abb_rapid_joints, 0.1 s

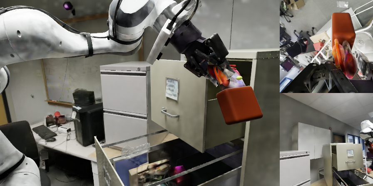R joints -26 -22 -15 -102 -35 115 -5, 321 -472 718, 11 -69 -72, 56 64 -53, 46. Camera -182 -556 795, 81 54 -23, 55 -84 -3
MoveAbsJ [-25.8,-21.5,-15.5,-101.7,-35.3,115.0,-5.1], vmax, fine, tool0;
g_MoveTo 45.5;

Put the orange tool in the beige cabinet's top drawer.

MoveAbsJ [-22.0,-11.1,-22.6,-85.3,-20.7,113.6,-23.6], vmax, fine, tool0;
g_MoveTo 5.9;
